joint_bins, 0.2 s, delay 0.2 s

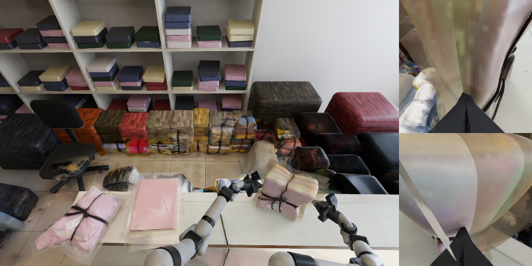R joints -32 77 -60 -61 80 -35 -53, 450 -497 219, 79 50 -36, 54 -84 3, 0. L joints -18 -19 -27 -66 -16 15 -48, 542 -257 206, 19 -91 -36, -98 -20 -1, 0. Camera -52 53 1212, 71 3 -71, 3 -100 -2

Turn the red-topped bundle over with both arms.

125 133 125 122 129 132 128 0 127 129 127 121 129 138 128 0
